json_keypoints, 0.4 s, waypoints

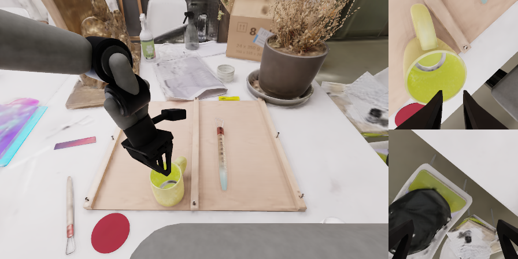R 378 -519 309, 0 0 -100, 77 64 0, 89. L 299 136 133, -22 -31 -92, -56 -74 38, 22. Base. Camera 65 60 503, 69 1 -72, 1 -100 -1
{"right": {"points": [378.1, -519.1, 429.2, 336.3, -554.6, 309.2, 419.9, -484.2, 309.1]}, "left": {"points": [325.3, 173.1, 243.8, 287.1, 120.1, 141.0, 310.5, 151.2, 124.9]}, "base": [0.0, 0.0, 0.000]}

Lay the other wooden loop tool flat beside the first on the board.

{"right": {"points": [378.0, -519.0, 429.0, 336.5, -554.5, 309.0, 420.1, -484.1, 309.1]}, "left": {"points": [287.1, 285.3, 252.9, 275.2, 235.2, 141.0, 285.9, 288.6, 129.8]}}
